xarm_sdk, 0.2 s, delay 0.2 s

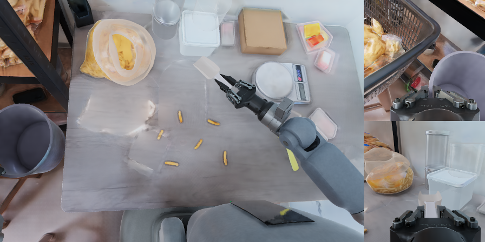R 490 -64 78, 69 66 -30, 69 -72 0, 24. L 252 603 25, 60 25 -76, 63 -74 25, 10. Camera 153 204 854, 24 -17 -96, -4 -99 16
right.set_servo_cartesian([490.3, -64.2, 78.5, 179.9, -72.5, 43.7])
right.set_gripper_position(197)
left.set_servo_cartesian([252.4, 602.6, 25.2, 162.0, -36.7, 51.6])
left.set_gripper_position(80)

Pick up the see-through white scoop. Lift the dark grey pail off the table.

right.set_servo_cartesian([490.3, -64.2, 78.4, 179.7, -72.4, 43.8])
right.set_gripper_position(0)
left.set_servo_cartesian([249.9, 603.4, -26.8, 162.3, -36.5, 51.3])
left.set_gripper_position(0)
